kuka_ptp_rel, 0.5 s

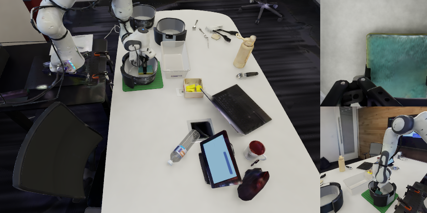R joints 3 48 -1 -130 -8 175 14, 465 31 30, -4 -2 -100, 7 100 -2, 70. Camera 443 -1034 1120, 7 55 -83, 99 -13 0

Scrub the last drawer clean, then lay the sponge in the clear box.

PTP_REL {A1 -5.86, A2 0.09, A3 1.20, A4 -4.10, A5 -1.29, A6 4.33, A7 -3.67}
GRIP(30.7)
